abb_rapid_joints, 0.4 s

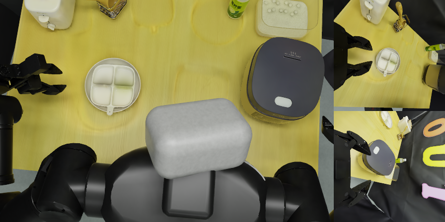R joints 33 -8 -60 -139 -1 42 78, 261 -450 282, 74 30 -60, 38 -92 0, 92. L joints 28 40 31 -113 -12 17 -83, 311 412 167, 24 -45 -86, -92 -40 -5, 41. Camera 60 37 1268, 16 1 -99, 8 -100 0
T_ROB_R: MoveAbsJ [32.6,-7.8,-60.3,-138.8,-1.4,42.3,78.4], vmax, fine, tool0;
T_ROB_R: g_MoveTo 92.4;
T_ROB_L: MoveAbsJ [27.5,40.2,31.3,-113.1,-12.2,17.2,-83.4], vmax, fine, tool0;
T_ROB_L: g_MoveTo 40.9;

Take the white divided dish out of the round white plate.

T_ROB_L: MoveAbsJ [8.7,49.4,-1.7,-109.0,-22.6,19.5,-83.7], vmax, fine, tool0;
T_ROB_L: g_MoveTo 35.7;
